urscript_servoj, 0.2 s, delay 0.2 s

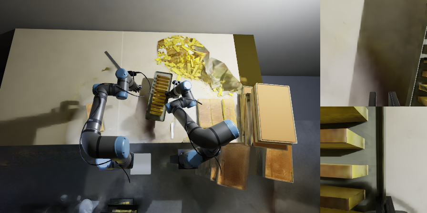R joints -66 -102 -118 -40 106 36, 513 -163 103, 6 31 -95, -18 -93 -31, 5. L joints -91 -99 -101 -71 75 -1, 529 99 204, 1 -28 -96, -1 -96 28, 17. Camera -4 1 1566, 28 -6 -96, -2 -100 6
servoj([-1.1584, -1.7845, -2.0531, -0.7021, 1.8577, 0.6227]) # right
rq_move(241) # right
servoj([-1.5968, -1.7318, -1.7555, -1.2370, 1.3040, -0.0219]) # left
rq_move(205) # left

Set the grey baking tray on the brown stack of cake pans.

servoj([-1.2538, -1.6337, -2.0927, -0.7907, 1.8323, 0.7337]) # right
rq_move(254) # right
rq_move(207) # left
